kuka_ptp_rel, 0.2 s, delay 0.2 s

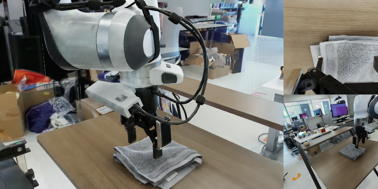R joints -31 42 27 -118 -45 154 28, 580 3 72, 6 0 -100, -5 100 0, 85. Camera 252 -398 395, 59 73 -34, 78 -62 0

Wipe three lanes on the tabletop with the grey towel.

PTP_REL {A1 1.30, A2 2.17, A3 -1.54, A4 1.52, A5 -1.07, A6 1.01, A7 1.10}
GRIP(84.5)
